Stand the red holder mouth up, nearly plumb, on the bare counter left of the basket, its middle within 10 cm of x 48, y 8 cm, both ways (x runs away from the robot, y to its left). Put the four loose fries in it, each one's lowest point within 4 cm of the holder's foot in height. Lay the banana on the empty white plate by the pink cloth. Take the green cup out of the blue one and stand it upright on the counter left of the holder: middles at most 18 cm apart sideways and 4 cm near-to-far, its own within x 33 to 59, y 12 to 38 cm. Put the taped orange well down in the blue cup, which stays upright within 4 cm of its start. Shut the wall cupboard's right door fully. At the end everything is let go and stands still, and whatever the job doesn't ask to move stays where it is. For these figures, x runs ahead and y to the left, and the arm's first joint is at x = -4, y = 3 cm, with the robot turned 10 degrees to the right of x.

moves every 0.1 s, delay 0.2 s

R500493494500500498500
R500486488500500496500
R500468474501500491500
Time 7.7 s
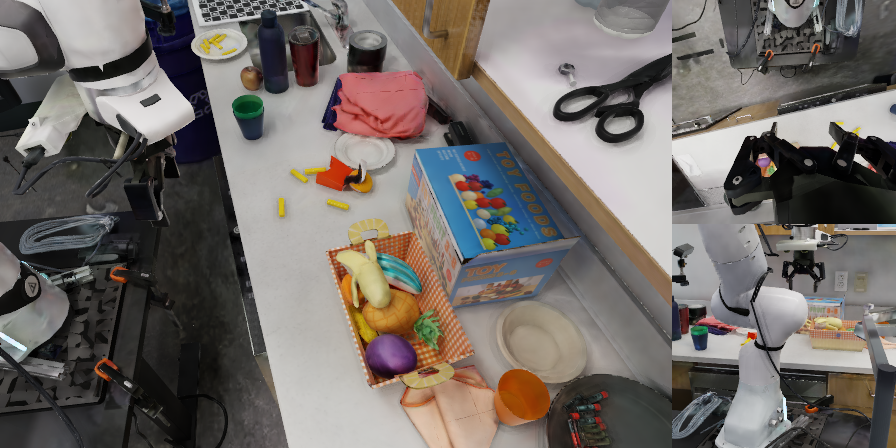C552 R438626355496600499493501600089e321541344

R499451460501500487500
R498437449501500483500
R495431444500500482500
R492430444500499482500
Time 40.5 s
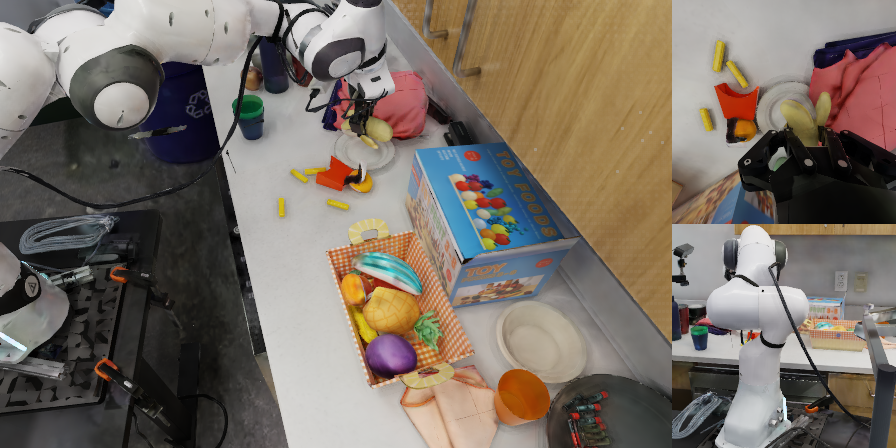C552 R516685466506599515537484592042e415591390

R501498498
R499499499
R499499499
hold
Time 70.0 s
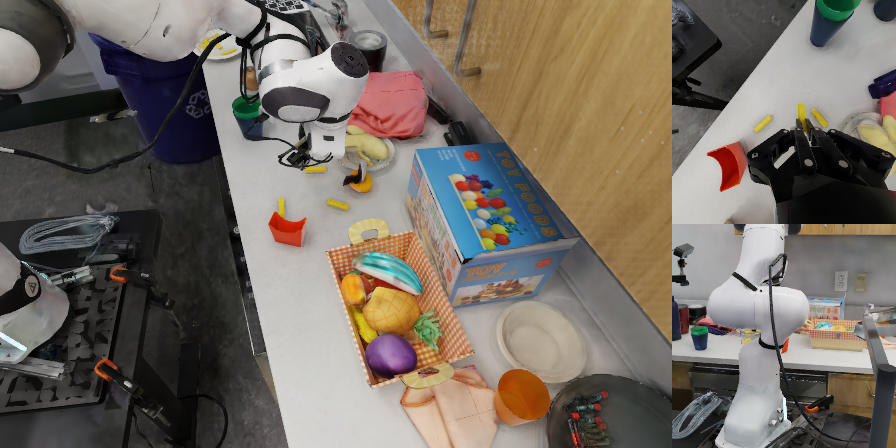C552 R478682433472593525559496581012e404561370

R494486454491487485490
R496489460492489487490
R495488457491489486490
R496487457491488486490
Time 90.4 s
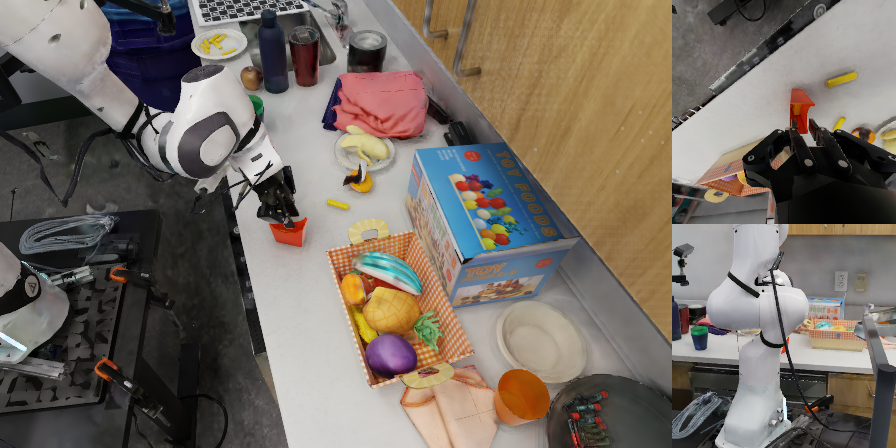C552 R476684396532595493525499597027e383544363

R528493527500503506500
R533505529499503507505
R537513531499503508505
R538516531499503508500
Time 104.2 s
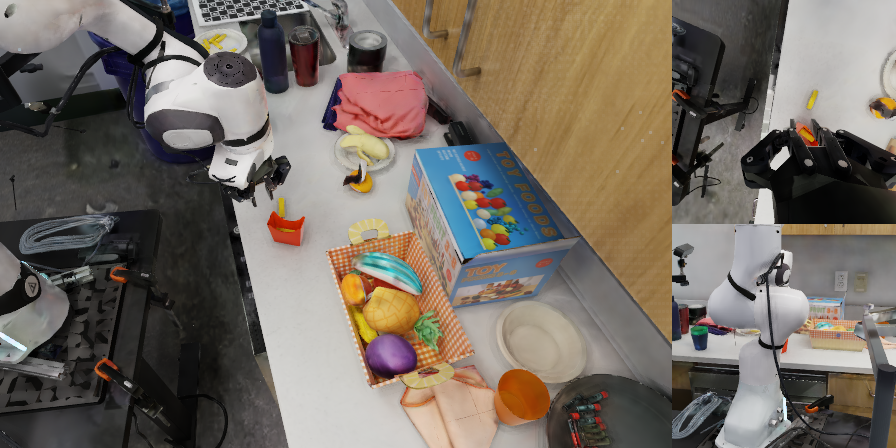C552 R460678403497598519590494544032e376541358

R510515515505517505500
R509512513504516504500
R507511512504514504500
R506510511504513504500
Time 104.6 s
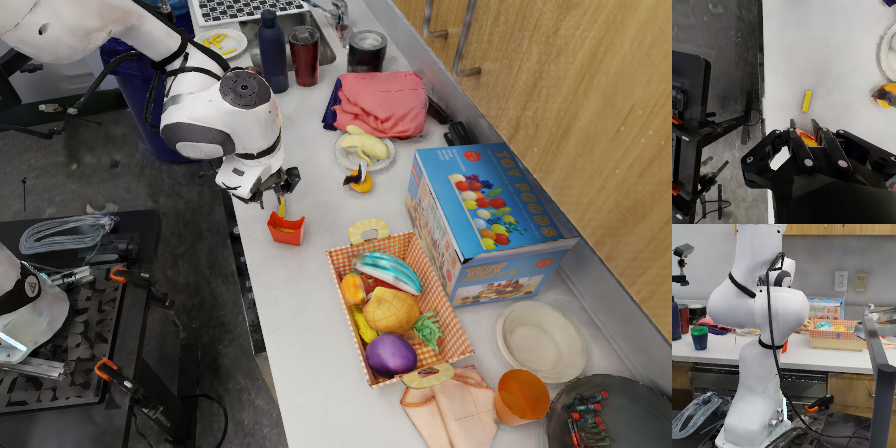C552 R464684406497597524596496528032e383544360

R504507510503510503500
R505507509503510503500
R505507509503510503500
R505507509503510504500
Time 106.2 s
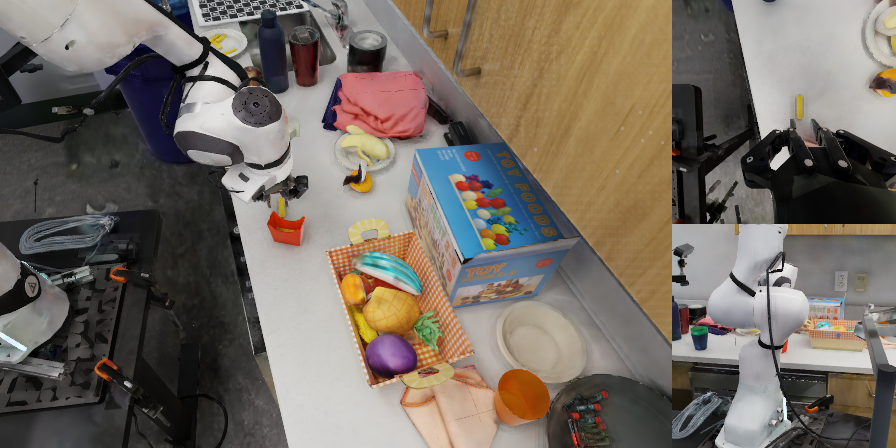C552 R467688410497595530600500510032e389547362

hold
R499505505
R499511510
R499523519
R500533525
R500533522
R501530517
R502521510
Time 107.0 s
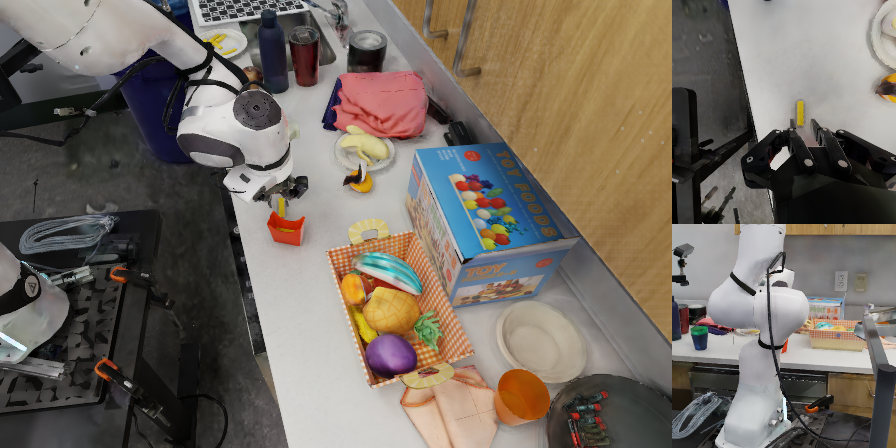C552 R466692413497595530600500510032e391549364

R503512506
R503505503
R502501502
R500499502
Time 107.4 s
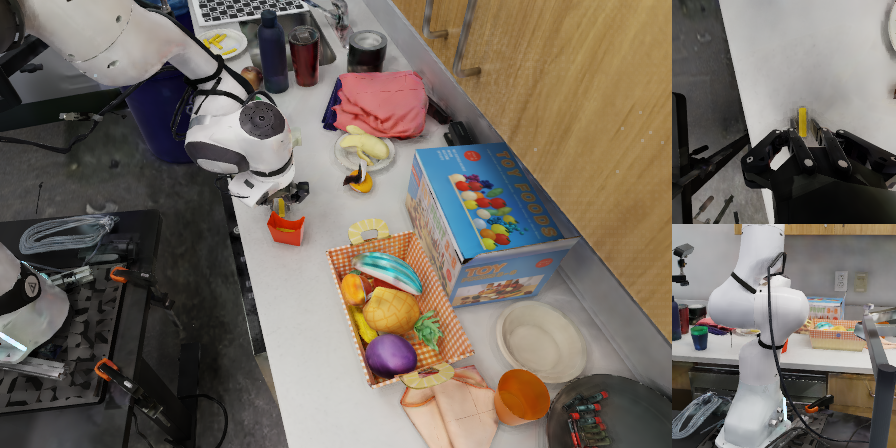C552 R466700417496595530600501509032e397553367

hold
hold
hold
R500500500500499500468
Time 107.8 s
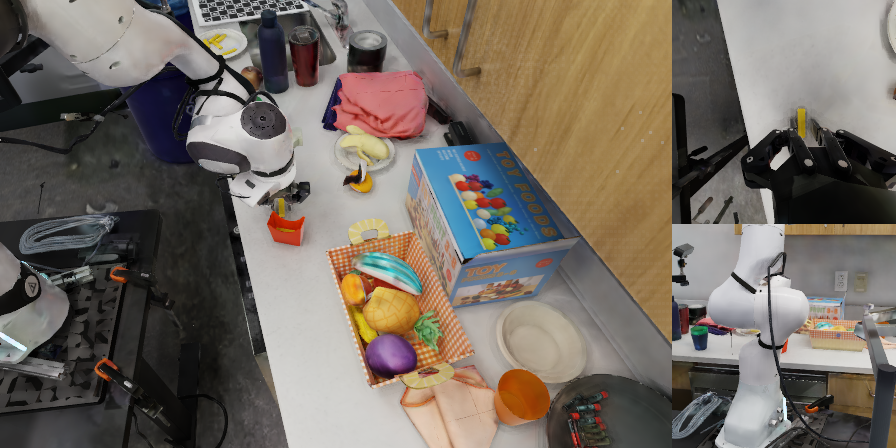C552 R467701418497595530600501509032e397554367

R500500499500500500468
R501500498500500500471
R501500498500500500480
R500500498500500500488
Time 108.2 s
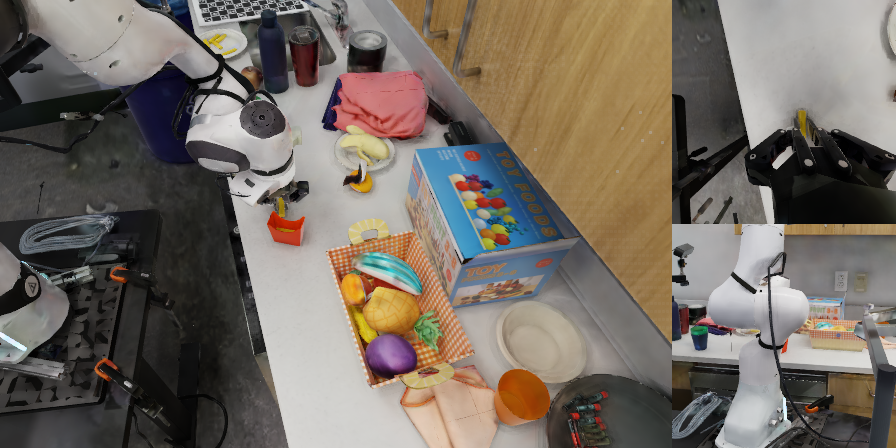C552 R466700418497595530600501509016e397554367

R500500499500500500488
R499500499500500500488
hold
hold
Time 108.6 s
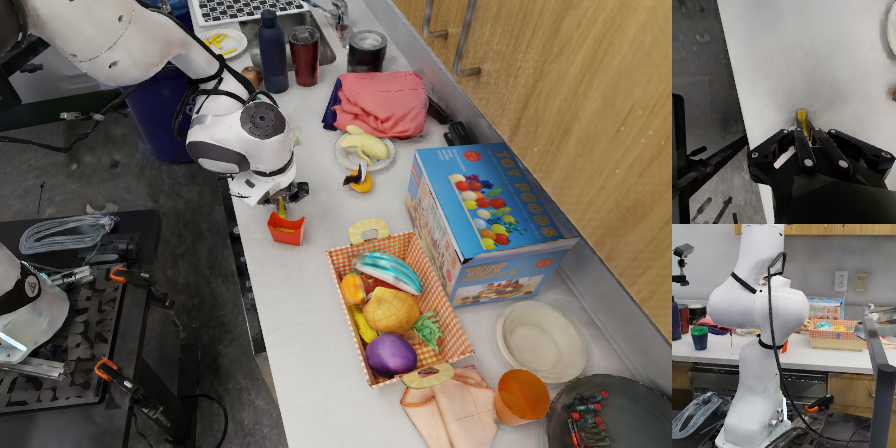C552 R467700418497595530600500509012e397553367

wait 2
R499491500
R499482500
R499470498498494499490
R499461497497489498490
R497460494495482497490
R497463491494478497490
R496469487493476496490
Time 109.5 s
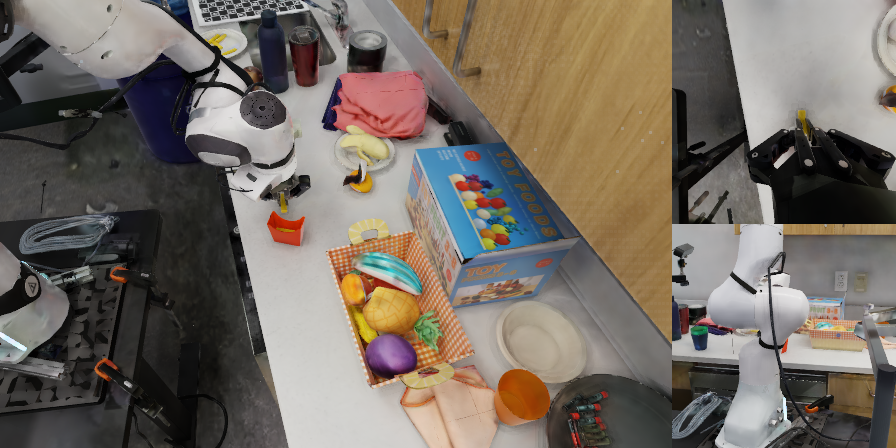C552 R468695418498596529599498515012e394551367

R497473485492474496490
R498476483492473496490
R498477482492473496490
R500478481492473495490
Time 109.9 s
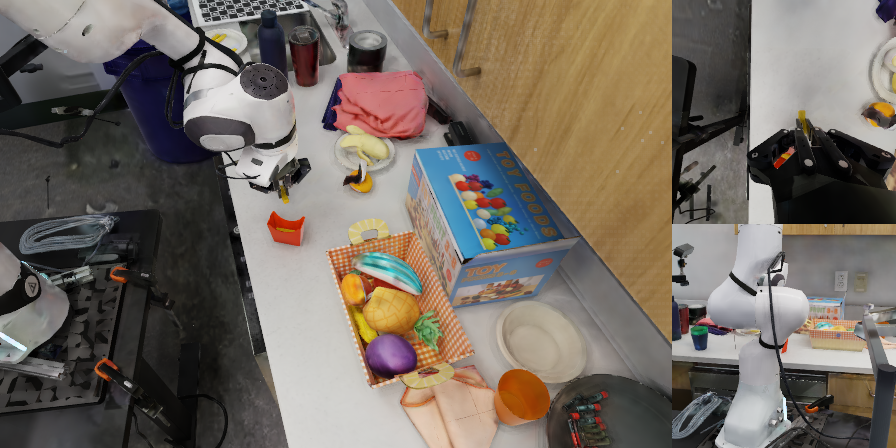C552 R469687416497597523592494538012e389548365

R501479480491473495490
R501481478491473495490
R501482477491472495490
R501483476491472495490
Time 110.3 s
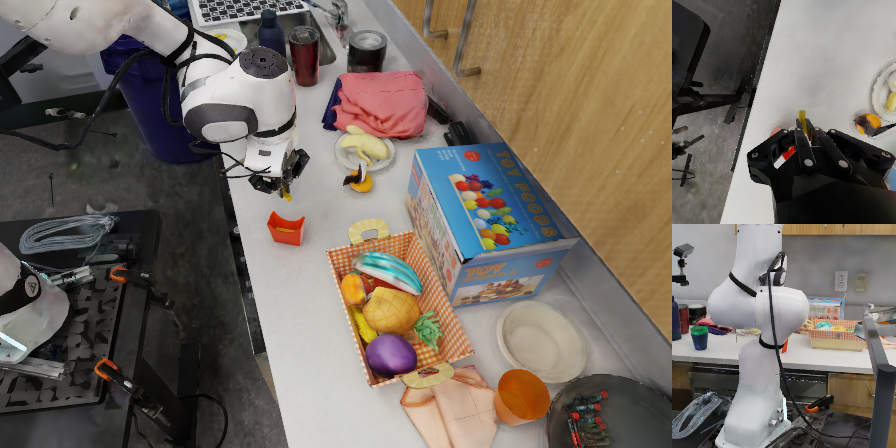C552 R470682412497599516581492559012e386546363

R501484474491472495490
R501486473491473495490
R500488474492475496490
R498490477493481497490
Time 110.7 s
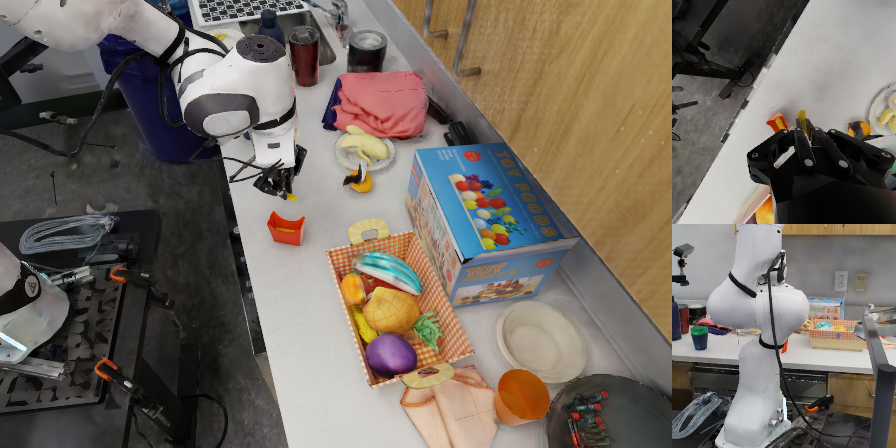C552 R472678407501600508559493581012e384544362

R497491478493484497490
R496492479494486497490
R496493480494486497490
R497493480494486497490
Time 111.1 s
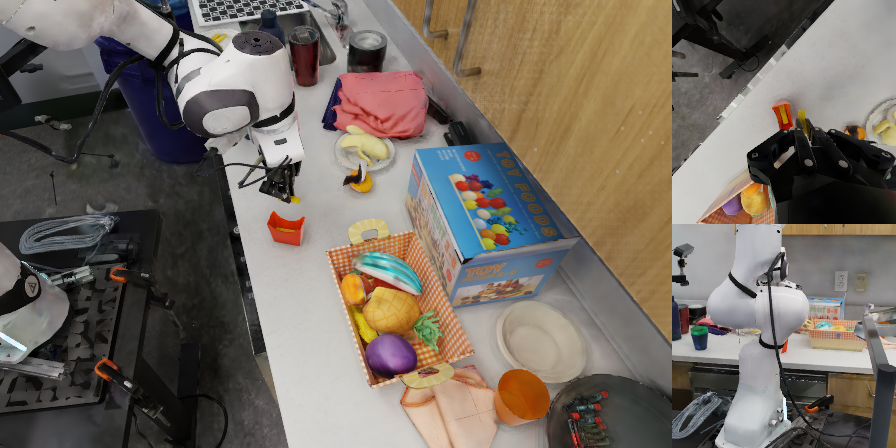C552 R473676403504600504542495591012e382544361

R497493483495490498490
R498494484496490498490
R498494484496490497490
R498494485496492498490
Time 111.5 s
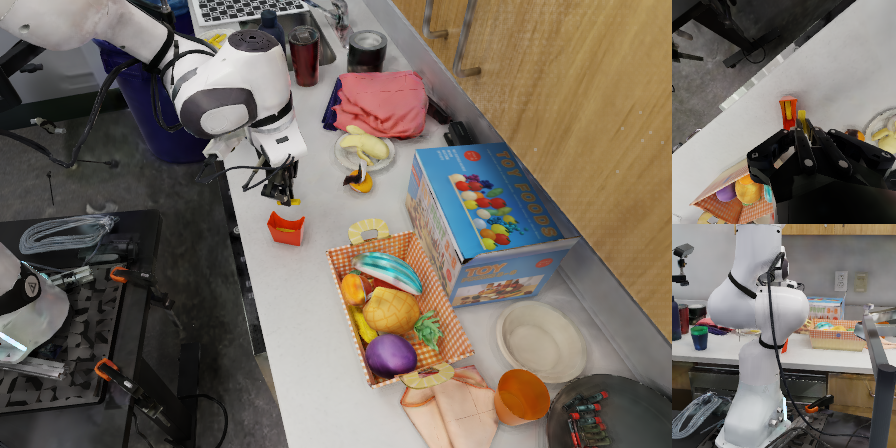C552 R473675400505600501531498595012e381543360

R498495487497495498490
R498495489498497498490
R497496490498498498490
R497496491498498498490
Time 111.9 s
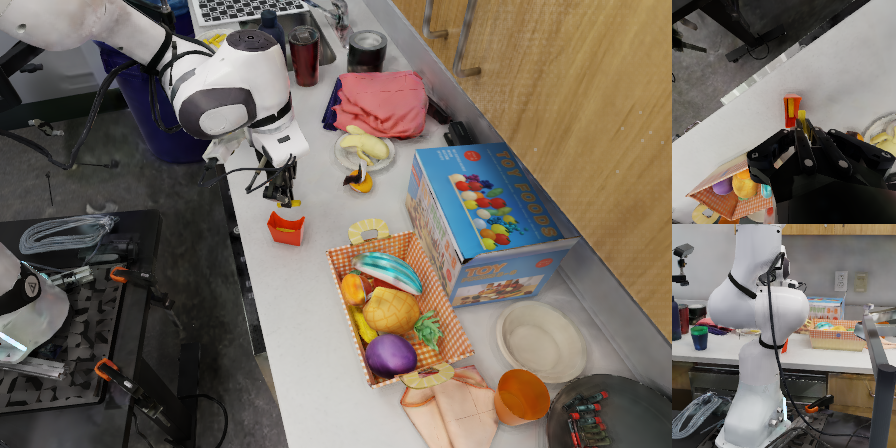C552 R474675398506600500525499597012e381543359

R498496491498499498490
R498496493
R498497496
R498498499
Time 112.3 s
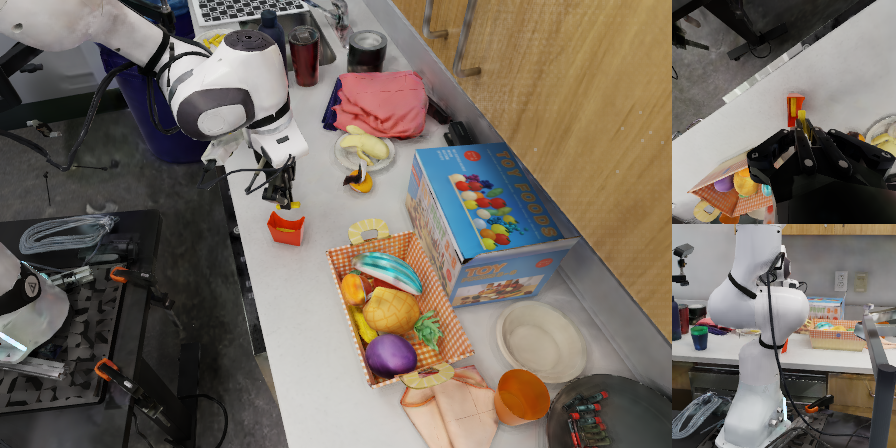C552 R473675397506600499524500597012e380542359

R499500502
R500501503
R501501502
R501501501
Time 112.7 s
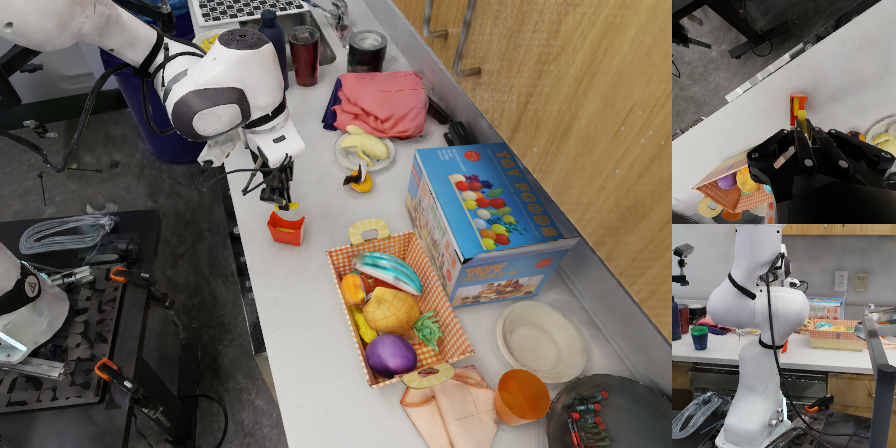C552 R473674396508600498523500597012e379542358

R502501500
R502501500
R501501500
hold
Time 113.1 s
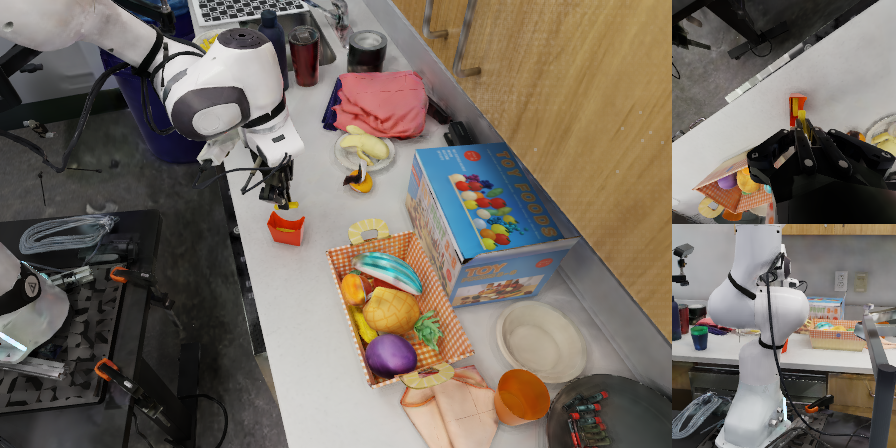C552 R473674396508600498524500597012e379542358

R501501501
R501501501
R501501501
R501501501
R501501501
R501501501
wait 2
R500507499500498500490
R498512498
R497521498500497500490
R496528499500497501490
R497531499
R498530501
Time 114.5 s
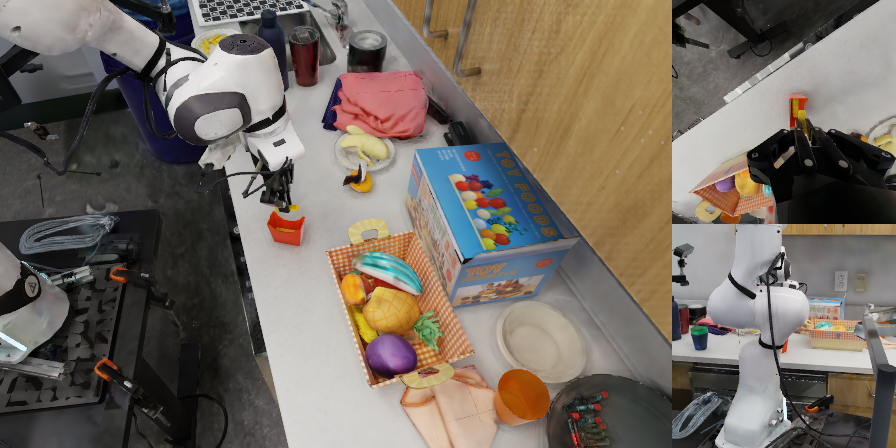C552 R473676396508600498523500597012e380542358

R499523501
R500516500
R500508500
R501503499
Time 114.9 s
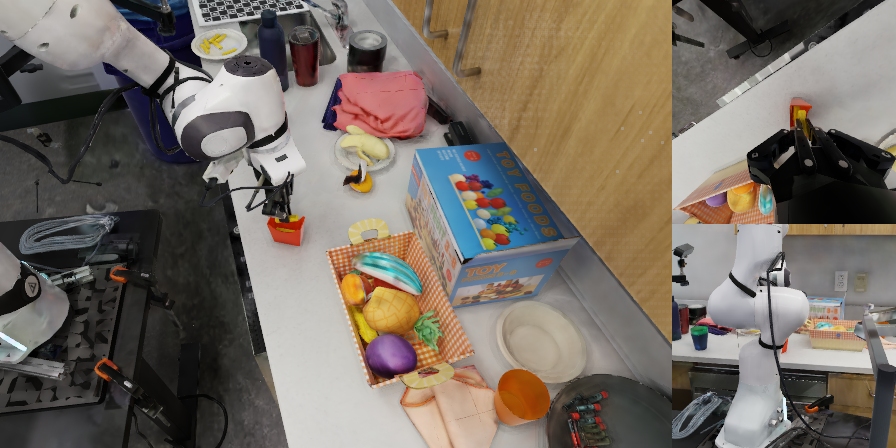C552 R472685396507600498522500598012e385545361

R501500499
hold
R501499499500499499515
R501499499500499499515
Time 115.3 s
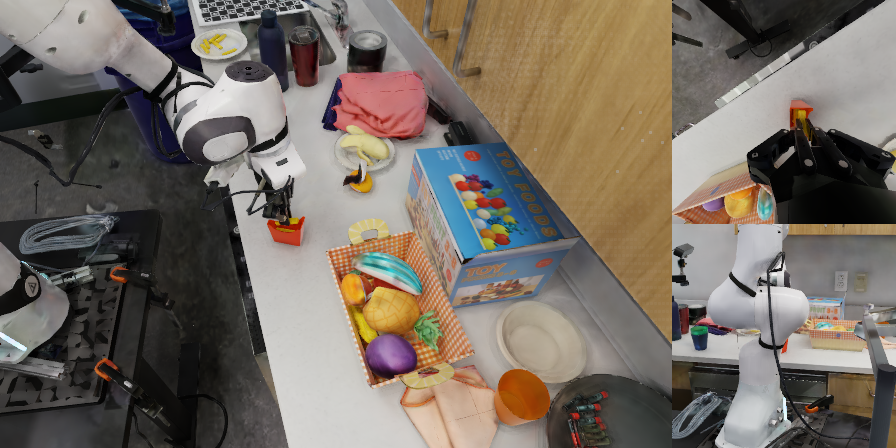C552 R472687397507600498522500598012e387546361

R500499499500499499515
R499499499500500500507
R499499498
R499499498
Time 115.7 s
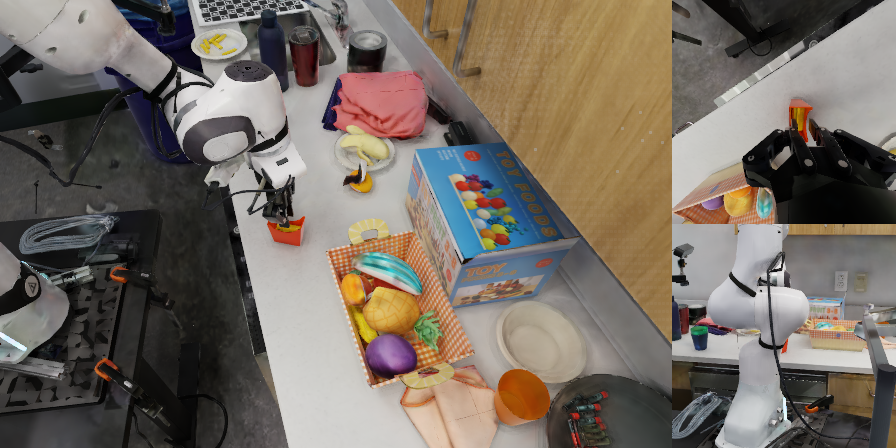C552 R472687397507600498521500598027e387546361

R499499498
R499499498
hold
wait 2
R498491500
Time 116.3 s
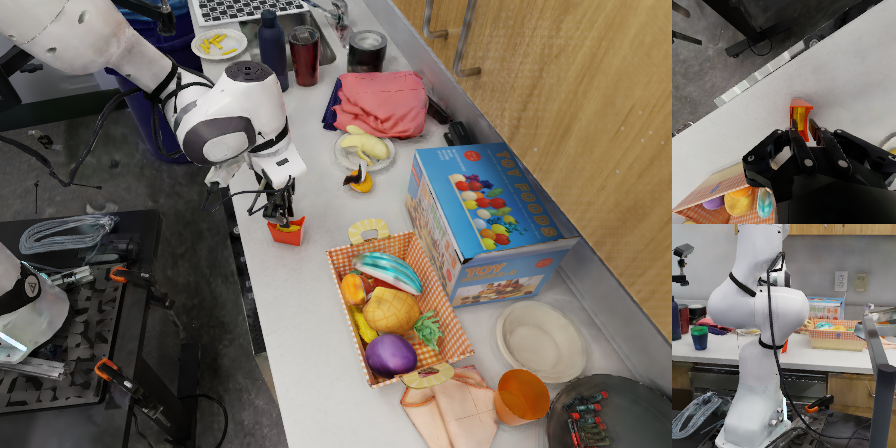C552 R472687396507600498521500598027e386545361

R498482500
R495469511501499503500
R491459521502499506500
R487463536504499510500
R485472547506499513500
R485484553507498515500
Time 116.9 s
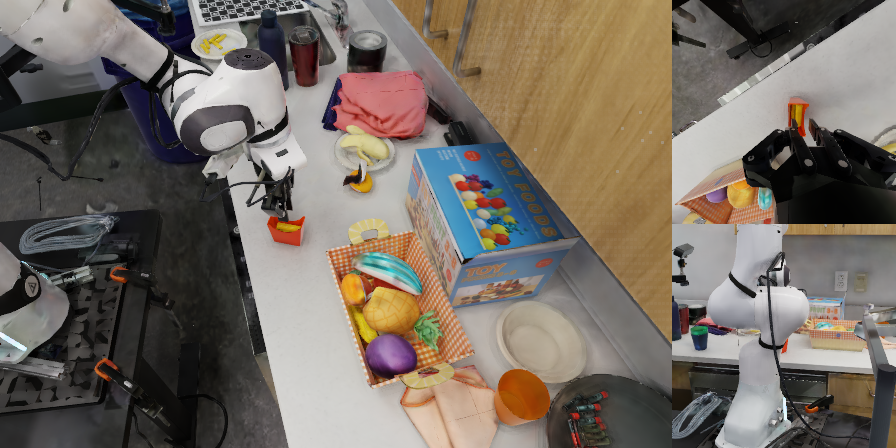C552 R472681398506600499521500598027e384544360

R490493541505498512500
R492498542505498512500
R492502545505499513500
R490502552506499515500
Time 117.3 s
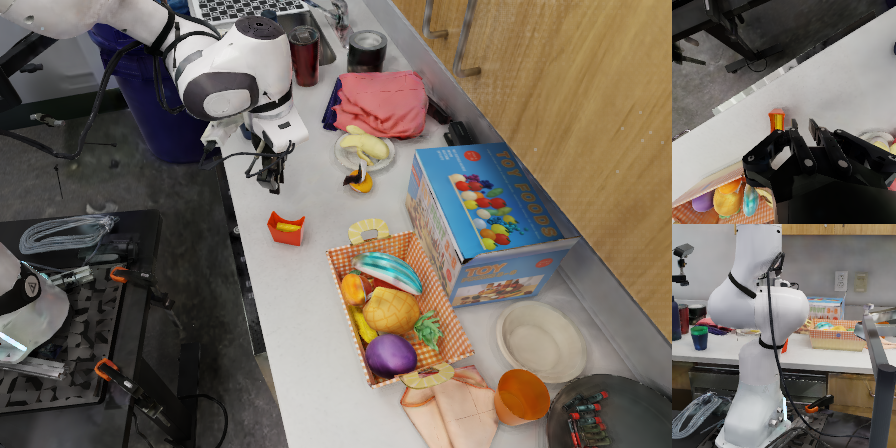C552 R467674410495600504520497598027e382544361

R494502543505499512500
R494502546506499512506
R493502548506499513506
R491501554507498515500
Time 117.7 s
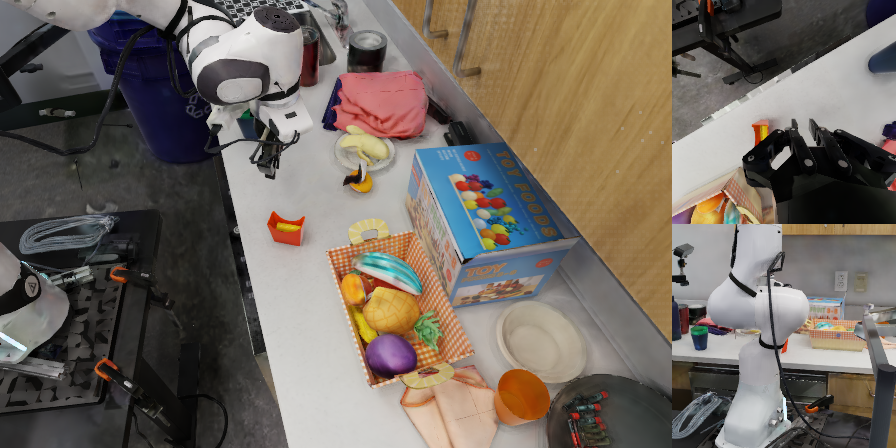C552 R464674421485599508520495598028e386546364

R494501544506498513500
R494502546506498513500
R493502548506499514500
R490501554507499515500
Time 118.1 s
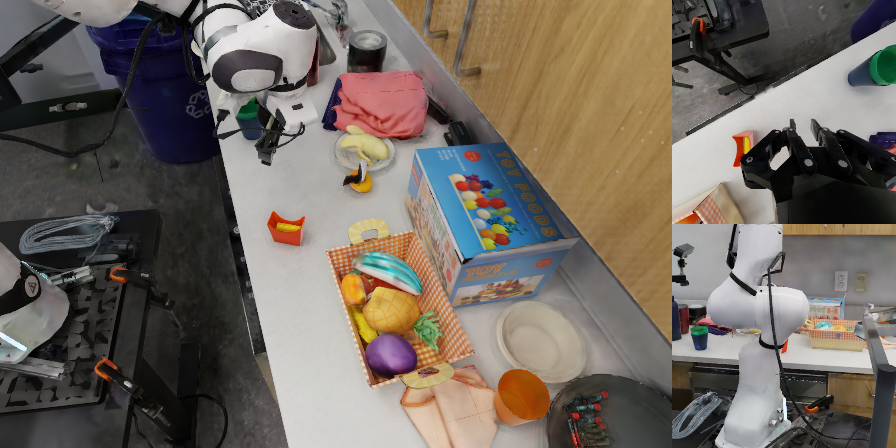C552 R461674432475596512520493598033e391549367

R493501546506499512500
R493501547506499513500
R492501549506499514500
R490500555507499516500
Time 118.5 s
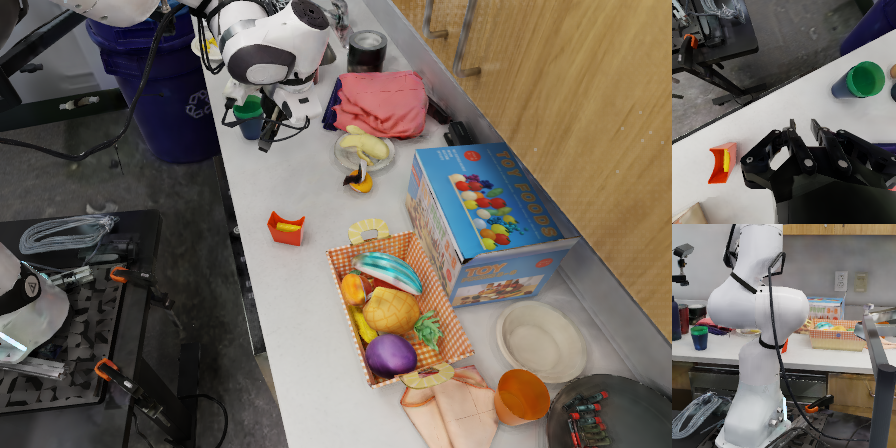C552 R458674443465592516519490598033e396554371

R494501546506500513500
R494502545505500513500
R494502542505500512500
R494500541505501512500
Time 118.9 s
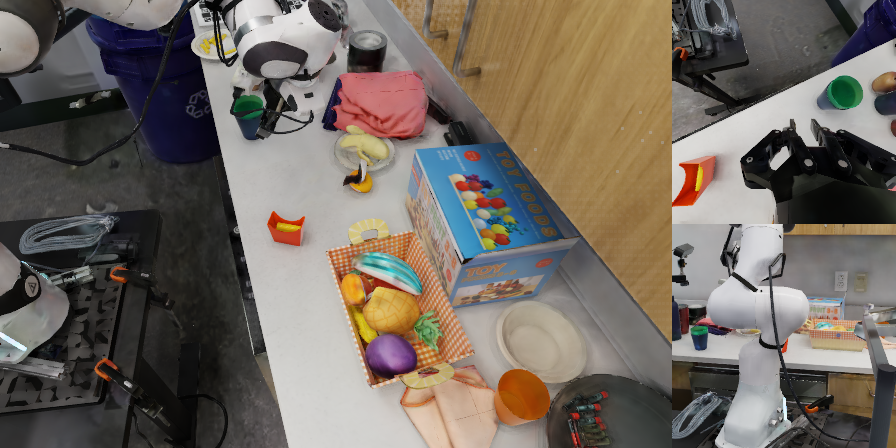C552 R455674453456588520519488597033e401559374

R495499539504501511500
R495499534503501510500
R497499529502501509500
R497499525502502508500
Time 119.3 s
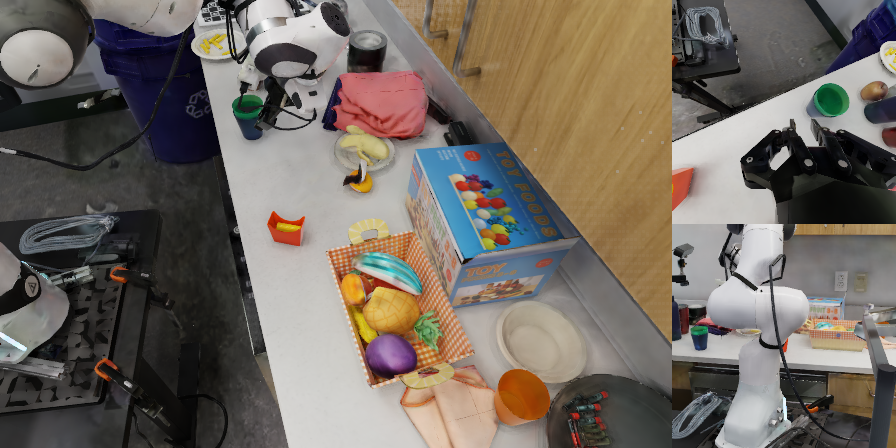C552 R453674462448582523519485597033e405565377

R497499523502502507500
R497498522502502507500
R497498521502502507500
R497498521501502507500
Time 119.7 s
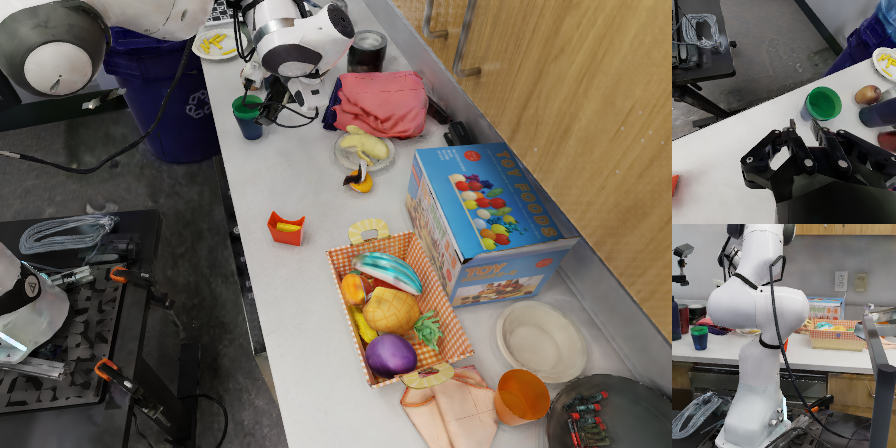C552 R452675467445580524519484597033e408569379

R497498520501502507500
R497498517501502506500
R498498514501502505500
R498498512500502504500
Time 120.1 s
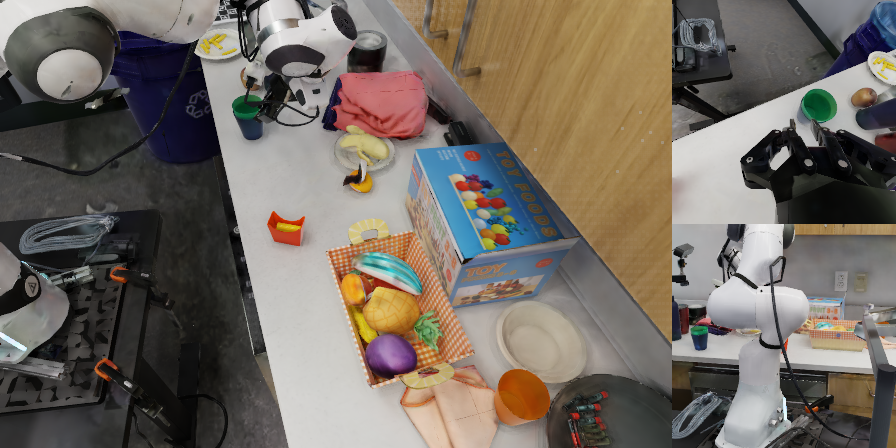C552 R452675469443578525519483597033e409571380

R498497510500502504500
R498497510500502504500
R498497510500502504500
R499498509500501503500
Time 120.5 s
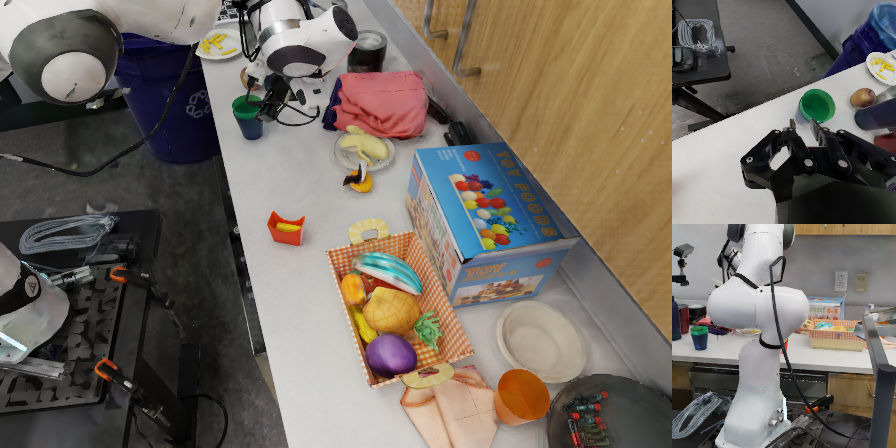C552 R451675470442577525520483597033e410572380

R499500506
R500501504
hold
hold
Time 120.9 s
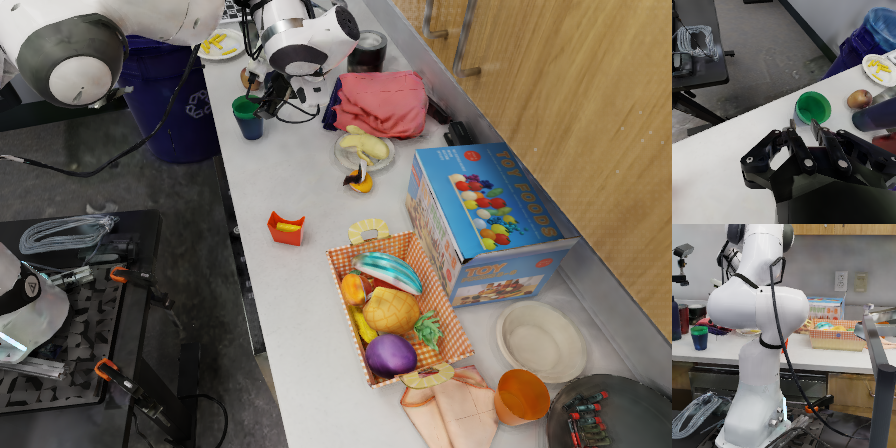C552 R451674472440576526521484596033e410573381

hold
R500498499
R499499498
R499499498
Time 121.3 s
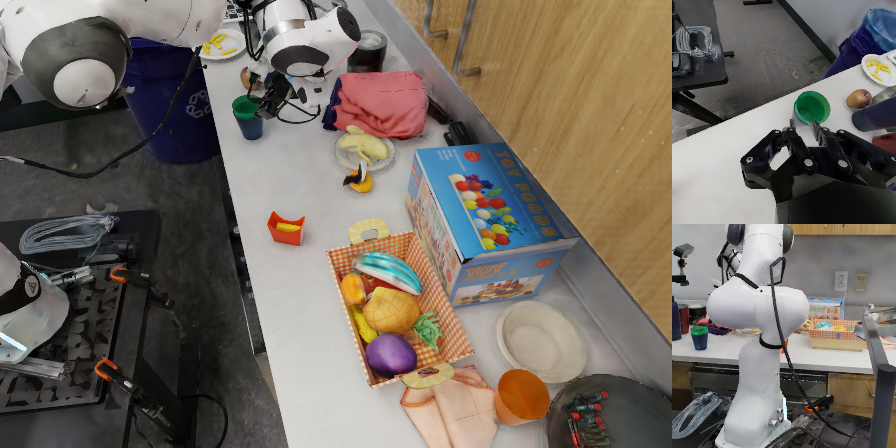C552 R451674473440575526521484596033e411574381

R499499498
R499499498
R499499498
R499499498
R499499498
R499499498
R499499498
R499499498
R499499498
R499499498
R499500498
R499500498
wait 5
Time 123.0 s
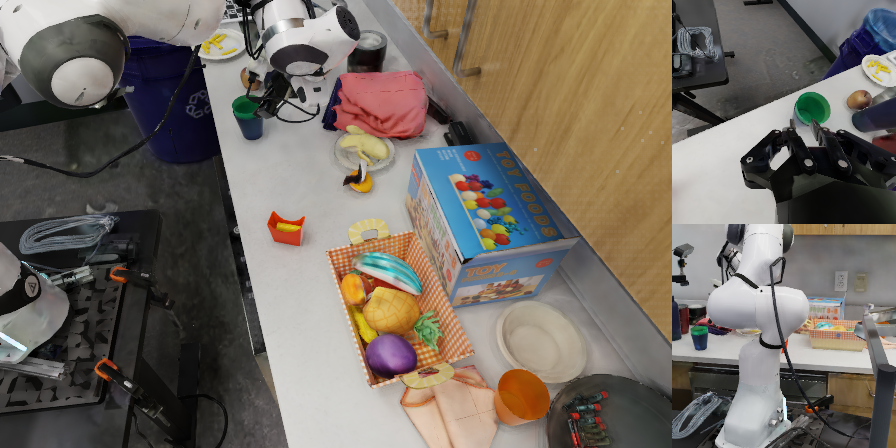C552 R451674473440575526521484596033e410574381

hold
R495501501
R488502502
R476505503
R466508507
R468512509
R472514509
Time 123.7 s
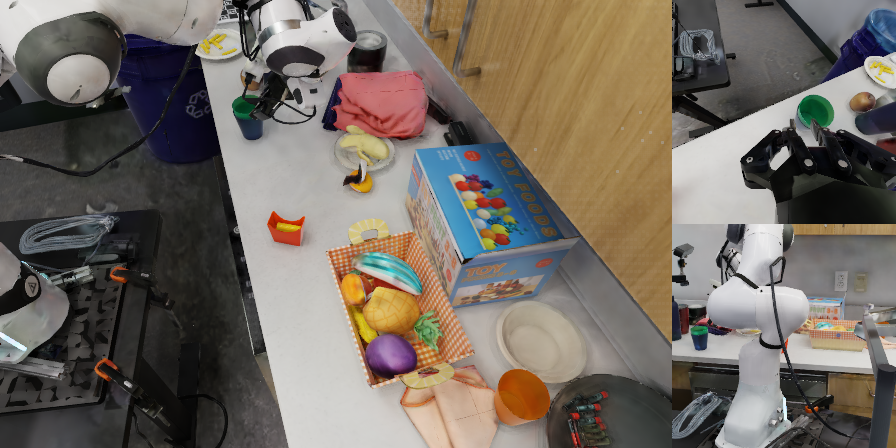C552 R449675472439575525521485597033e410573381

R482512507
R490510506
R496506505
R499503505
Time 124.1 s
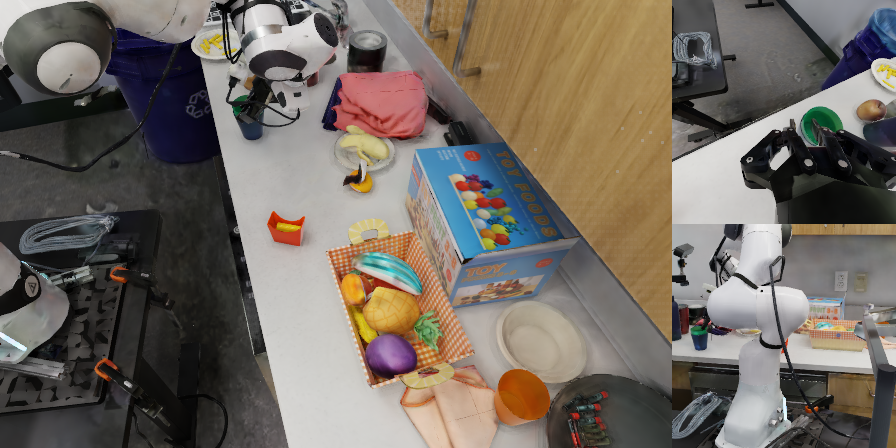C552 R439678474439575524521486597033e407570381

R500501506
R501500506
R501500506
R501500506
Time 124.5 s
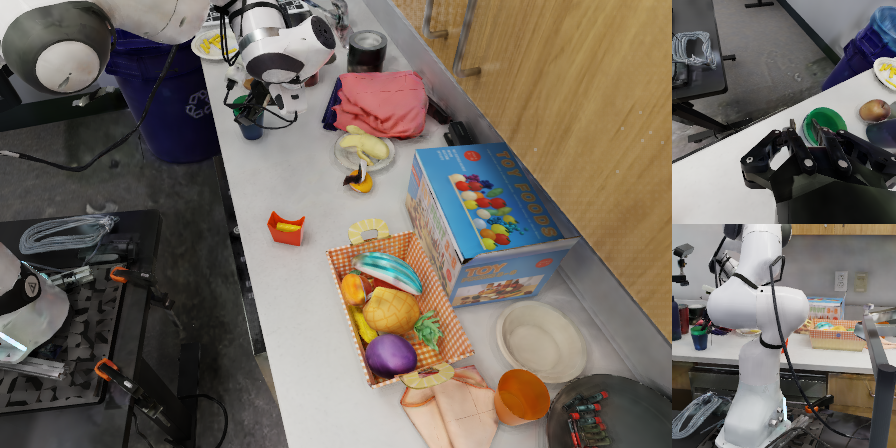C552 R438680473439575524521486597033e407569381

R500500505502500499467
R499500504501500499467
R499500503501500500470
R500500501500500500479
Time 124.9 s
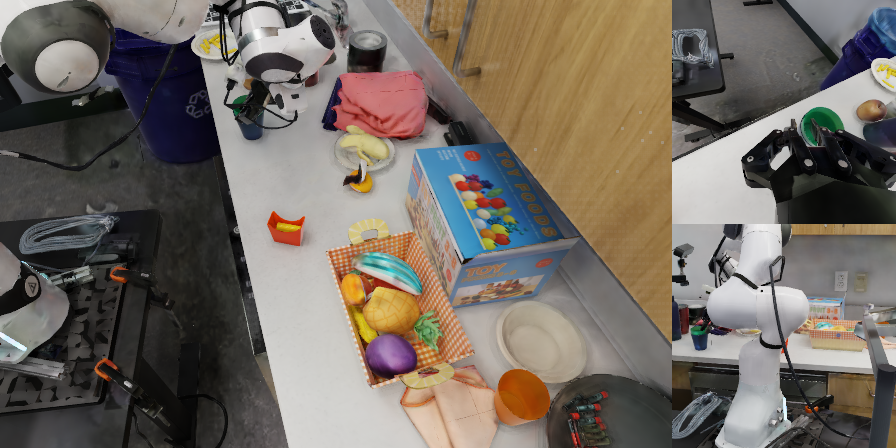C552 R439679474440575526521484596025e407569381

R500500500500500500488
hold
hold
hold
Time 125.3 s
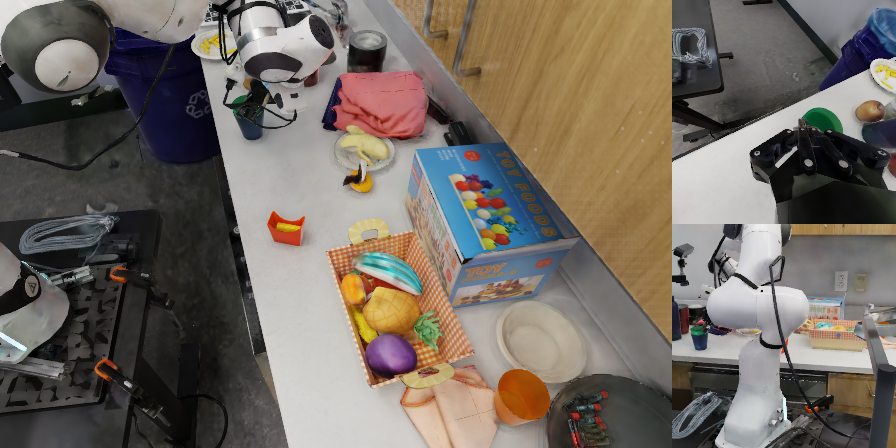C552 R438679475440575526521484596003e406569382

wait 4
R501494500
R501488500
R501472500
R500459499
R498447498
R497440497
R503445481498501502498
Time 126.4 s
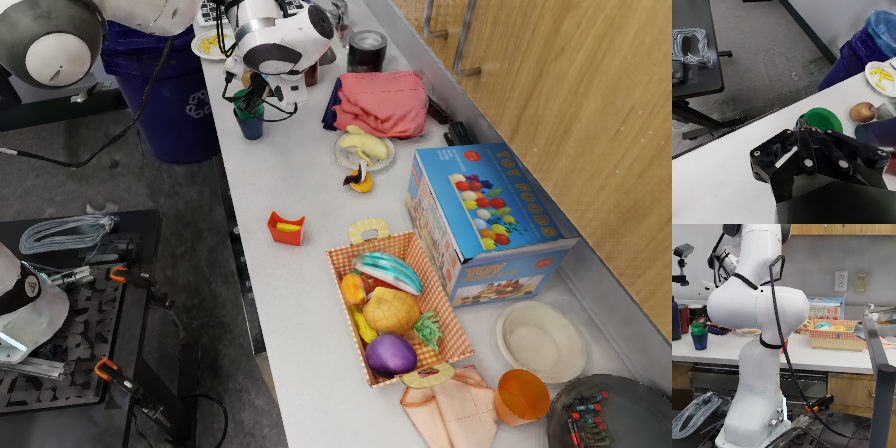C552 R439673475441576527521482596003e405566381

R510451465498501503498
R514471453498501503498
R516488446498501503498
R514501445499500503498
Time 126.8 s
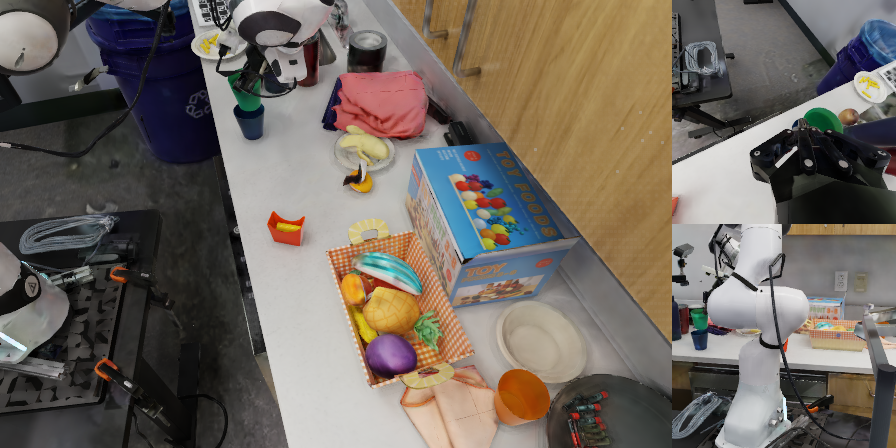C552 R441658472442577527520482596003e400560377

R507505459
R506508462
R506510462
R509512457
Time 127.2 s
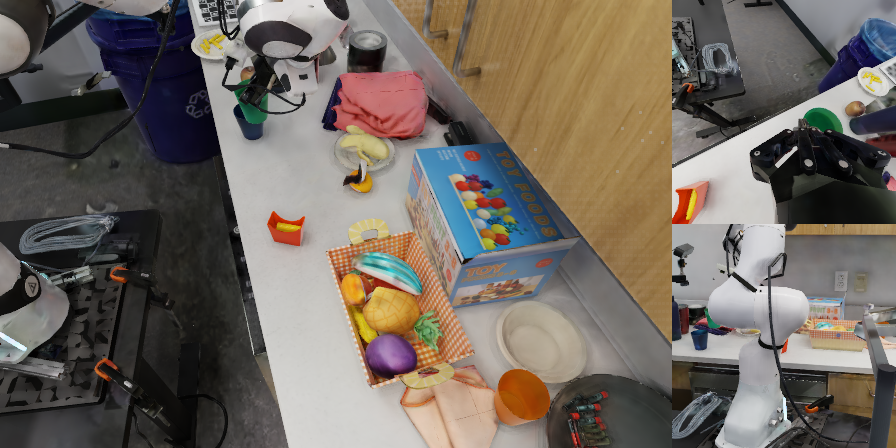C552 R446657459441576528523482596003e400557371

R507509464
R509512462
R509514461
R510518456498497500498
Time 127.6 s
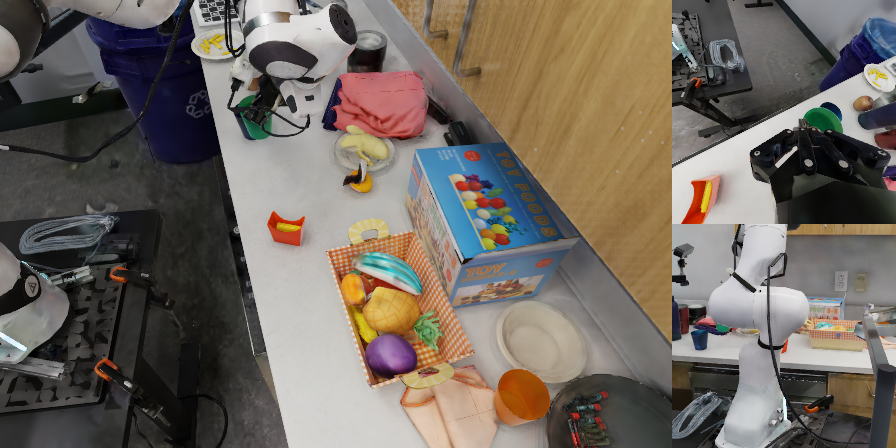C552 R450661448441575529523482596003e401557368

R508514464498498500498
R508516466
R508517470
R508518472498497500498
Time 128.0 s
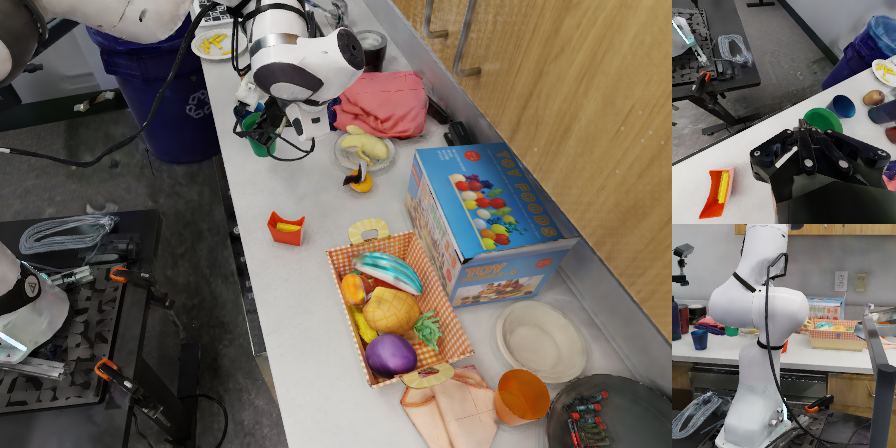C552 R452666438440575529523482596003e402557366

R509518474498498500498
R509517479
R509515484
R508515487
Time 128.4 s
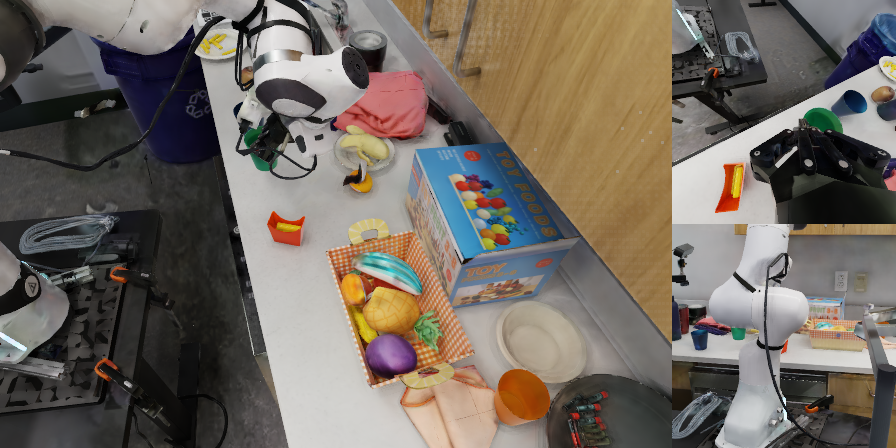C552 R454669431440575528523483596003e403557364

R508514489
R507514489
R507514489
R507514489
